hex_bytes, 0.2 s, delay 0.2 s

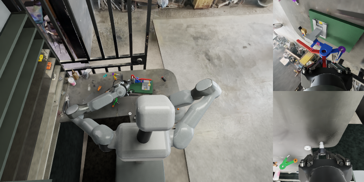R -14 1243 431, -75 66 -10, 14 1 -99, 26. L -19 1127 764, 42 53 74, -82 57 6, 14. Camera 1283, 0 87 49, 100 0 0

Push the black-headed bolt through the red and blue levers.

7DB8007DC800800800FFF800800800800800800FFF
